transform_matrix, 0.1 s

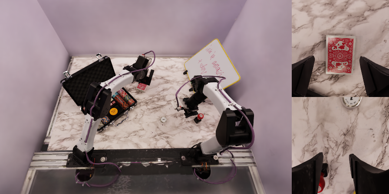R 230 -237 96, -18 45 -88, 93 37 0, 47. L 488 3 67, 60 -24 -76, -37 -93 -1, 82. Camera -135 12 889, 51 -3 -86, -2 -100 2
right matrix: -0.328 0.928 -0.177 0.230 0.813 0.373 0.447 -0.237 0.481 0.003 -0.877 0.096; gripper: 0.047
left matrix: 0.708 -0.374 0.599 0.488 -0.290 -0.927 -0.237 0.003 0.644 -0.006 -0.765 0.067; gripper: 0.082

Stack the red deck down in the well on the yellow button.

right matrix: -0.330 0.928 -0.176 0.230 0.813 0.374 0.447 -0.237 0.480 0.004 -0.877 0.096
left matrix: 0.706 -0.399 0.585 0.485 -0.309 -0.917 -0.252 -0.001 0.638 -0.003 -0.770 0.066; gripper: 0.083
